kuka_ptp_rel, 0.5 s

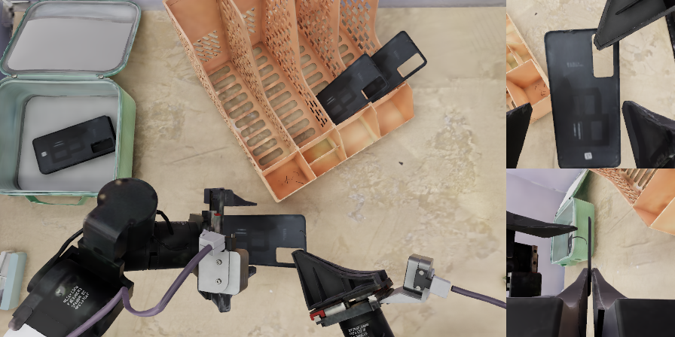R joints 57 54 26 14 34 70, 240 -60 210, 90 37 -22, 0 -50 -86, 3. L joints -29 83 62 -18 53 37, 263 16 205, 0 -92 -40, -100 2 -4, 88. Camera 299 1 713, 13 2 -99, -1 -100 -2

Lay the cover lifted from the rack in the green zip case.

R: PTP_REL {A1 0.31, A2 0.03, A3 -0.36, A4 0.42, A5 0.51, A6 0.05}
R: GRIP(0.0)
L: PTP_REL {A1 -0.20, A2 0.26, A3 -0.14, A4 0.04, A5 0.14, A6 -0.06}
L: GRIP(88.4)
